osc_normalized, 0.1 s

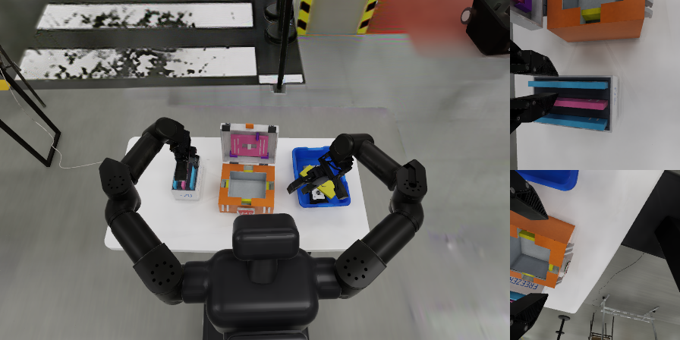R 384 -163 215, -22 66 -72, -28 66 69, 101. L 542 265 183, 18 1 -98, 5 100 2, 26. Camera -129 30 1339, 49 -3 -87, -3 -100 2

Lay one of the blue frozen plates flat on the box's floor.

[0.000, 0.000, 0.000, 0.000, 0.000, 0.000, -0.93, 0.002, -0.007, -0.055, -0.003, -0.001, -0.003, 0.50]
